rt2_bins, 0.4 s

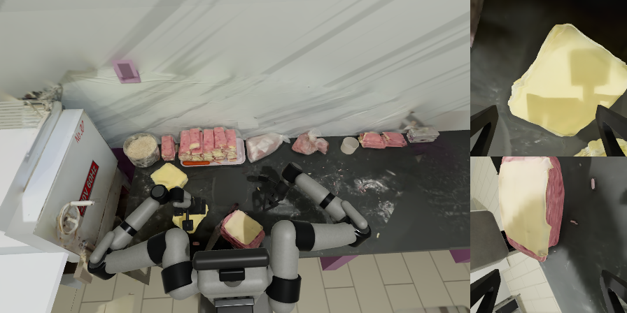R 302 -170 135, -43 55 -72, 57 -45 -68, 89. L 313 168 91, 3 -3 -100, 1 100 -3, 89. Camera -142 -11 1180, 57 -2 -82, -7 -100 -1

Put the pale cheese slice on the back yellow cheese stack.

0 119 136 129 138 165 78 2 128 128 128 128 128 128 2
